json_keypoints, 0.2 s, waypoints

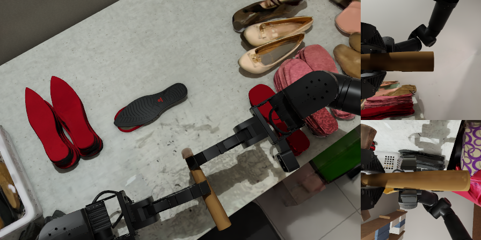R 306 -76 202, 4 99 -11, -11 12 99, 23. L 247 -69 197, -13 -99 11, 11 -12 -99, 40. Camera 211 13 958, 25 -14 -96, -49 -87 0
{"right": {"points": [301.5, -195.1, 215.4, 308.4, -78.5, 180.7, 303.8, -73.5, 222.8]}, "left": {"points": [263.1, 49.4, 184.6, 250.6, -72.5, 167.7, 243.9, -65.3, 226.9]}}

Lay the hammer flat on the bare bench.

{"right": {"points": [301.4, -195.0, 215.4, 307.0, -77.1, 191.8, 304.9, -74.7, 211.5]}, "left": {"points": [263.0, 49.5, 184.6, 248.2, -70.0, 187.2, 245.9, -67.6, 207.0]}}
